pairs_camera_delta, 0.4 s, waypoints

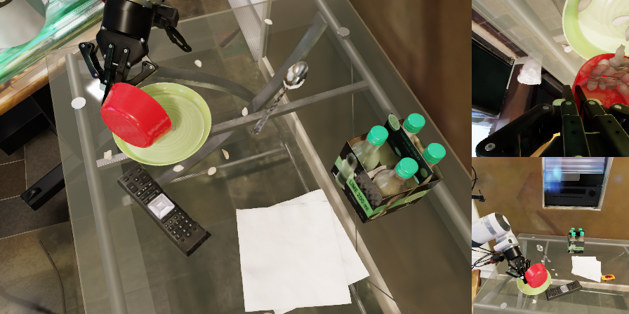R -213 -96 643, -31 91 29, 95 31 5, 6. Camera 631, 2 -46 -89

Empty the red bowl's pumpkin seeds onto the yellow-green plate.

position x=+8 y=-15 z=+15 rotation rx=-11.2 ry=-6.2 rz=+2.2 grip=-6
